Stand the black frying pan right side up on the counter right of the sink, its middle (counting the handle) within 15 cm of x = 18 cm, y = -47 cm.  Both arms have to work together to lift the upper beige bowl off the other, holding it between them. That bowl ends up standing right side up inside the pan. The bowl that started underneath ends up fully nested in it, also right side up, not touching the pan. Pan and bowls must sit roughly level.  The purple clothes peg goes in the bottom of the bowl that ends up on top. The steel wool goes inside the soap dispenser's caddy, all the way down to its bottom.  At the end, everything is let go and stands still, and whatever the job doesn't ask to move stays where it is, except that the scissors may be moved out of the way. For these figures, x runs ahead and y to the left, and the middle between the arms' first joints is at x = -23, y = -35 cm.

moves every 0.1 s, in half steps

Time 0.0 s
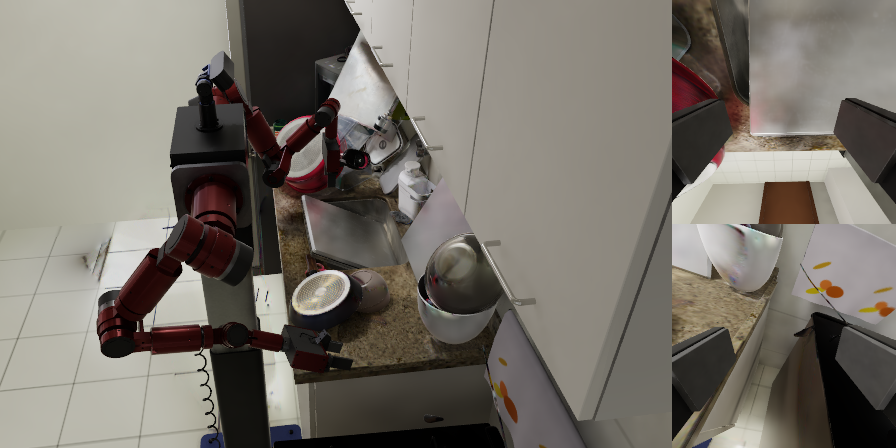C534 R507795533591540515528471408077e377759512 L495793748497600498515499401078e450770745

L502502498500498500500e500500500
L511508496499492496500e496502497
L523514493497486491500e495506495
L532522489496480489500e493508491
L542528488494472487500e490510488
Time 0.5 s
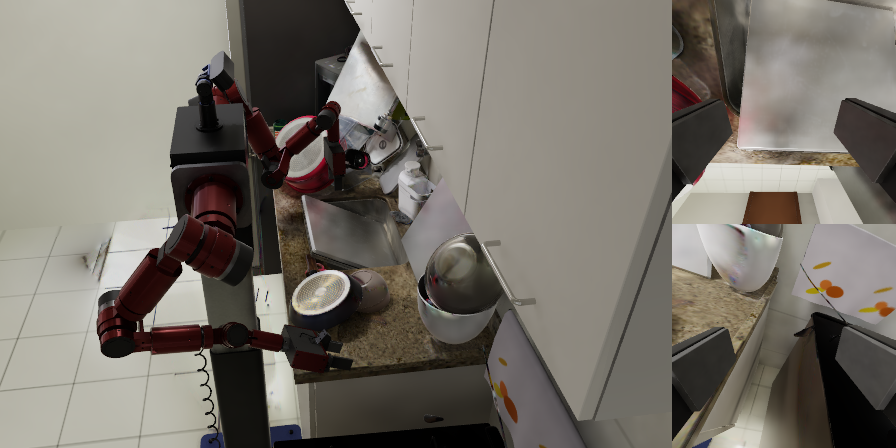C534 R507795533591540515528471408077e377759512 L501796746505600496528494404078e449771744

L550534487494468485500e488512488
L556538488492464483500e486514486
L560540489490460482500e482514483
L562540491489456480500e482516483
L564540493489454478500e478516483
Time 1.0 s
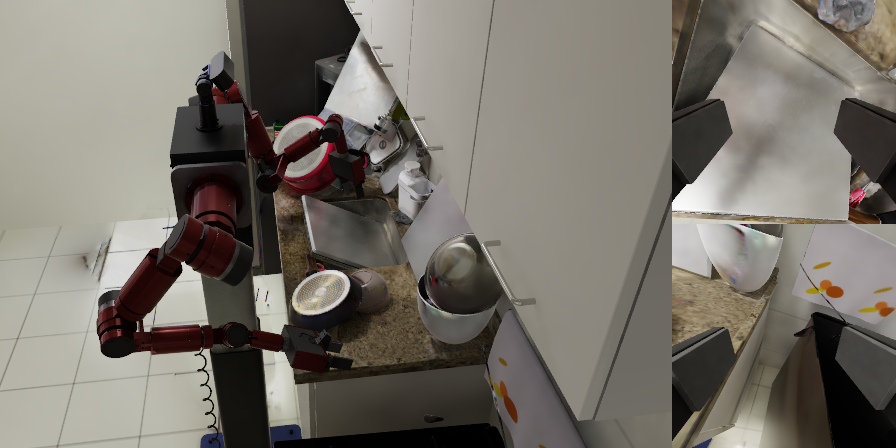C534 R507795533591540515528471408077e377759512 L518806744526596493559478423078e445775740

L563542495489454478500e477516480
L563540499487456478500e477516480
L560538503485456476500e477516480
L556536504485456476500e475516478
L550534503483460475500e475514478
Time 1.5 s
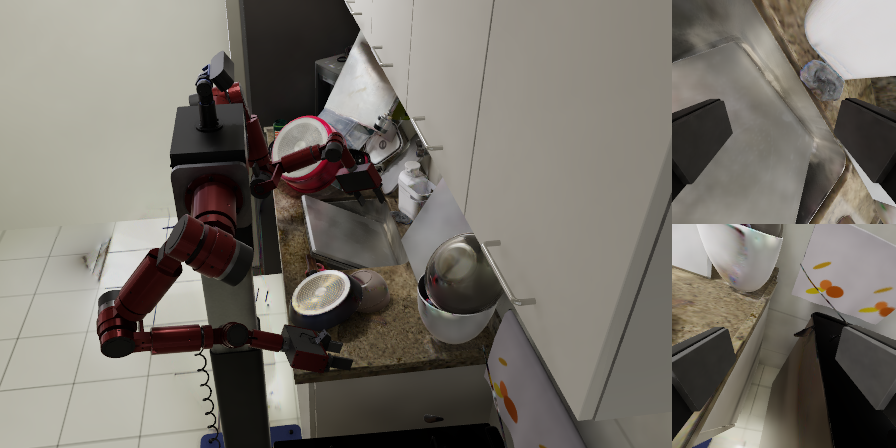C534 R507795533591540515528471408077e377759512 L536815745551586498577453457078e439779735

L546530503483464475500e475514480
L538526502483466477500e477512480
L532522501483470477500e479510481
L528520500485474480500e478510483
L523518497485478482500e482508485
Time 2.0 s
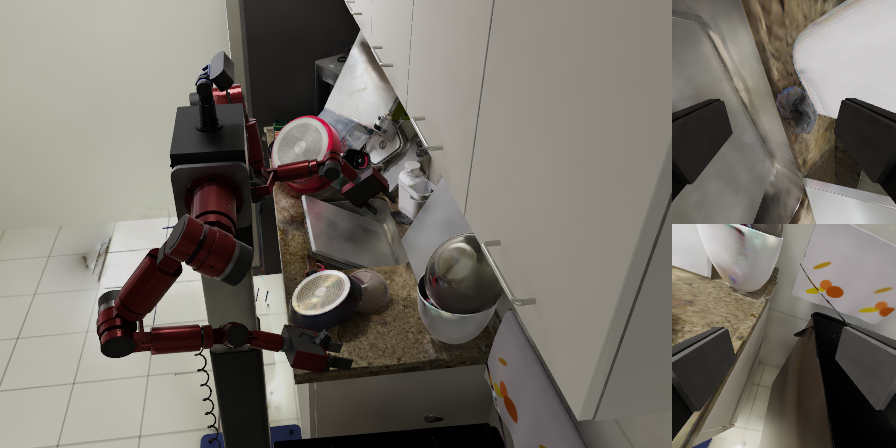C534 R507795533591540515528471408077e377759512 L547820746569572503572432489078e433782730

L517514496486482484500e482506487
L513512496488486486500e484506487
L509508495490488488500e487504490
L505506497493492491500e489504492
L503506496497496495500e495502495
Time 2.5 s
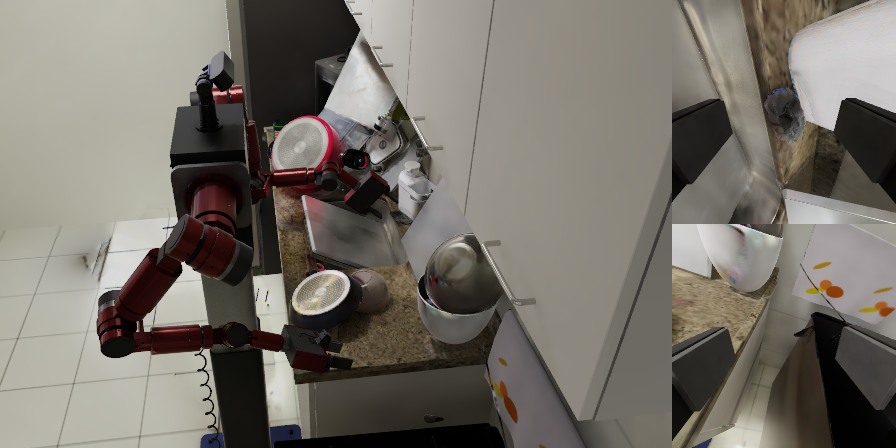C534 R507795533591540515528471408077e377759512 L550821745576564505564423503078e430783727

L500504498e498500498
hold
hold
hold
hold
L506508501500502500468
